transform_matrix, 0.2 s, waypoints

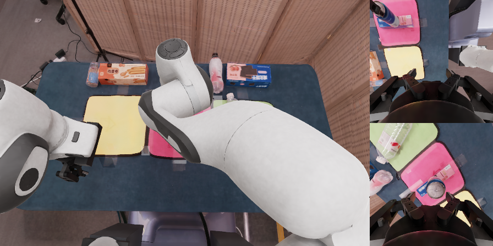R 550 22 167, 2 -1 -100, -83 55 -2, 85. L 320 249 296, -5 1 -100, -100 1 5, 85. Camera 241 -27 842, 34 3 -94, 8 -100 0
right matrix: -0.552 -0.833 0.024 0.550 -0.834 0.552 -0.008 0.022 -0.007 -0.024 -1.000 0.167; gripper: 0.085
left matrix: -0.014 -0.999 -0.047 0.320 -1.000 0.014 0.009 0.249 -0.008 0.047 -0.999 0.296; gripper: 0.085

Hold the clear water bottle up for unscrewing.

right matrix: -0.694 -0.720 0.000 0.544 -0.720 0.694 0.005 -0.045 -0.003 0.004 -1.000 0.205
